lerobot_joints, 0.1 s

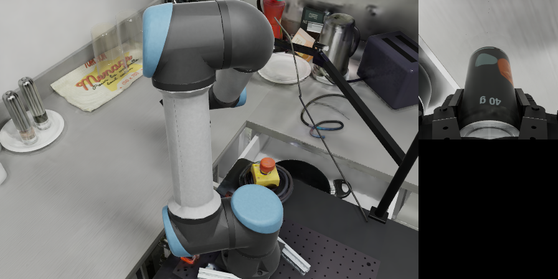R joints -230 -74 128 -153 -110 -116, 336 352 114, 33 -17 -93, 43 90 -1, 40. Camera -472 -156 981, 61 36 -71, 51 -86 0
{"j1.pos": -229.6, "j2.pos": -73.7, "j3.pos": 127.7, "j4.pos": -152.7, "j5.pos": -109.9, "j6.pos": -115.9, "grip.pos": 47}

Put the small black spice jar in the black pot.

{"j1.pos": -242.5, "j2.pos": -72.8, "j3.pos": 130.2, "j4.pos": -151.5, "j5.pos": -111.9, "j6.pos": -100.9, "grip.pos": 0}
